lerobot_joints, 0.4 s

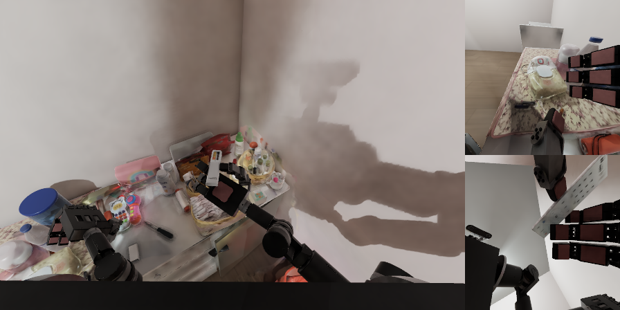R joints 122 -98 -136 -70 -117 -11 -70, 509 61 373, 76 13 64, -19 98 2, 14, tips -25 91 162, -23 132 159, -38 118 105, -36 140 84. L joints 91 91 -49 -89 77 90 -41, 349 541 121, 34 9 -94, -1 -99 -10, 60, tips -23 -98 158, -18 -159 171, -29 -180 147, -28 -199 119. Torso joints 26. Base. Camera 111 -2 862, 68 -1 -73, 0 -100 1
{"right_j1.pos": 121.7, "right_j2.pos": -98.4, "right_j3.pos": -136.2, "right_j4.pos": -70.0, "right_j5.pos": -117.5, "right_j6.pos": -10.6, "right_j7.pos": -69.7, "right_grip.pos": 12, "right_thumb_x.pos": -24.7, "right_thumb_y.pos": 91.2, "right_thumb_z.pos": 161.8, "right_index_x.pos": -22.8, "right_index_y.pos": 131.6, "right_index_z.pos": 159.3, "right_middle_x.pos": -37.6, "right_middle_y.pos": 117.6, "right_middle_z.pos": 105.4, "right_ring_x.pos": -35.9, "right_ring_y.pos": 139.6, "right_ring_z.pos": 83.5, "left_j1.pos": 90.8, "left_j2.pos": 90.7, "left_j3.pos": -49.3, "left_j4.pos": -88.5, "left_j5.pos": 77.0, "left_j6.pos": 90.5, "left_j7.pos": -40.6, "left_grip.pos": 49, "left_thumb_x.pos": -23.5, "left_thumb_y.pos": -98.0, "left_thumb_z.pos": 157.8, "left_index_x.pos": -17.6, "left_index_y.pos": -158.9, "left_index_z.pos": 170.6, "left_middle_x.pos": -29.2, "left_middle_y.pos": -180.3, "left_middle_z.pos": 146.6, "left_ring_x.pos": -27.9, "left_ring_y.pos": -198.9, "left_ring_z.pos": 118.6, "t1.pos": 26.2, "forward.pos": 0.0, "left.pos": 0.0, "turn_left.pos": 0.0}

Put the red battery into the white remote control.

{"right_j1.pos": 121.7, "right_j2.pos": -98.4, "right_j3.pos": -136.2, "right_j4.pos": -70.0, "right_j5.pos": -117.5, "right_j6.pos": -10.6, "right_j7.pos": -69.7, "right_grip.pos": 10, "right_thumb_x.pos": -24.2, "right_thumb_y.pos": 91.0, "right_thumb_z.pos": 162.6, "right_index_x.pos": -23.1, "right_index_y.pos": 132.3, "right_index_z.pos": 159.9, "right_middle_x.pos": -37.9, "right_middle_y.pos": 117.3, "right_middle_z.pos": 105.1, "right_ring_x.pos": -35.9, "right_ring_y.pos": 138.8, "right_ring_z.pos": 82.9, "left_j1.pos": 91.1, "left_j2.pos": 90.4, "left_j3.pos": -49.3, "left_j4.pos": -85.2, "left_j5.pos": 77.0, "left_j6.pos": 89.6, "left_j7.pos": -44.4, "left_grip.pos": 48, "left_thumb_x.pos": -23.3, "left_thumb_y.pos": -98.0, "left_thumb_z.pos": 158.0, "left_index_x.pos": -17.5, "left_index_y.pos": -158.9, "left_index_z.pos": 170.5, "left_middle_x.pos": -29.4, "left_middle_y.pos": -180.0, "left_middle_z.pos": 146.3, "left_ring_x.pos": -27.7, "left_ring_y.pos": -199.2, "left_ring_z.pos": 118.8, "t1.pos": 26.2, "forward.pos": 0.0, "left.pos": 0.0, "turn_left.pos": 0.0}
